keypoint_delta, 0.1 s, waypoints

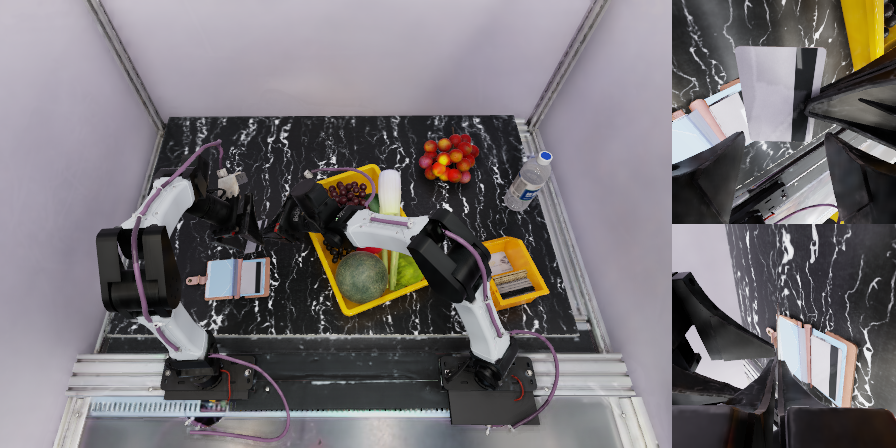R -177 858 480, -77 53 35, 56 83 -4, 0. L -216 860 456, 55 83 10, 83 -54 -12, 65. Camera 963, -1 86 50, 100 1 0

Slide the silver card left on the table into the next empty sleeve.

R552467493502502501497495501 L487481498505496501498502503
